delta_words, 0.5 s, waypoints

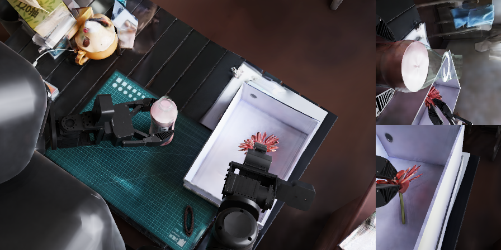R 164 1045 330, 22 77 61, -25 64 -72, 7. L -45 1034 404, 93 29 23, 24 0 -97, 61. Camera 1139, 0 94 35, 100 0 0

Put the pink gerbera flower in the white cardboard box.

R left 3 up 40 near 6 tipaway 0 open 29 L left 7 down 1 near 2 tipaway 1 tipright 4 close 41
